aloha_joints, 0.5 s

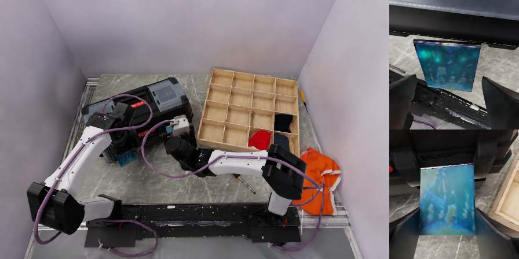R joints 67 100 62 6 45 23, 278 65 139, 89 27 -37, 30 -95 1, 65. L joints -18 71 64 -73 -14 -46, 201 260 150, 23 19 -95, 50 -86 -5, 86. Camera -178 11 956, 52 -2 -86, -1 -100 1
[-0.308, 1.246, 1.123, -1.277, -0.253, -0.805, 0.96, 1.169, 1.738, 1.074, 0.109, 0.792, 0.399, 0.74]

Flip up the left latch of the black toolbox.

[-0.486, 1.082, 0.915, -1.108, -0.490, -0.931, 0.97, 1.174, 1.732, 1.073, 0.121, 0.806, 0.389, 0.51]
